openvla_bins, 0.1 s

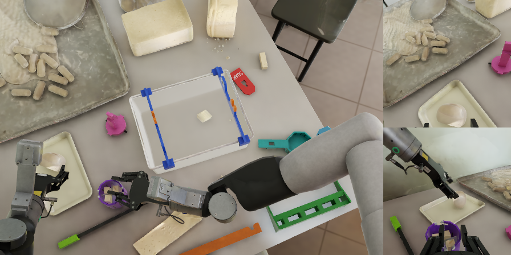R -177 137 891, -96 -15 22, 22 -92 32, 26. L -348 99 905, -12 -41 90, 97 13 19, 70. Camera 968, 0 -33 -94

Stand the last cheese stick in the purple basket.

128 128 128 128 128 128 99 128 128 128 128 128 128 255
